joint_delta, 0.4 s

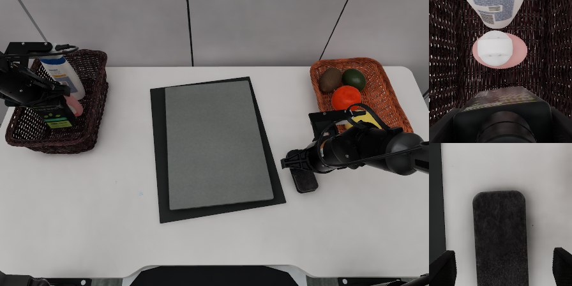R joints 19 94 -39 -15 23 25, 295 -221 62, 30 4 -95, 15 -99 1, 74. L joints 13 107 -76 -6 47 16, 417 389 136, 31 0 -95, 2 -100 0, 63. Camera -3 2 688, 49 0 -87, 0 -100 0

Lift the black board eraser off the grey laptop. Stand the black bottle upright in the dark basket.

R595498459453585521501 L499528536494436507460
